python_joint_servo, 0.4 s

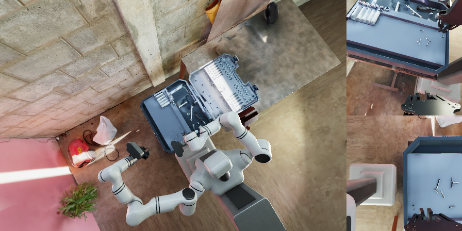R joints 108 97 -122 -69 -87 -101 179, 250 64 81, 1 0 -100, 100 0 1, 12. L joints -43 -42 108 60 62 105 -109, 314 325 128, 1 -41 -91, -97 -24 10, 19. Camera 320 122 1086, 11 -6 -99, -51 -86 0
right.servo_j([1.889, 1.690, -2.132, -1.199, -1.518, -1.767, 3.124])
right.gripper.move(0.012)
left.servo_j([-0.749, -0.726, 1.882, 1.041, 1.074, 1.828, -1.898])
left.gripper.move(0.019)

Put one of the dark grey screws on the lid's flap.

right.servo_j([1.882, 1.697, -2.135, -1.249, -1.518, -1.759, 3.182])
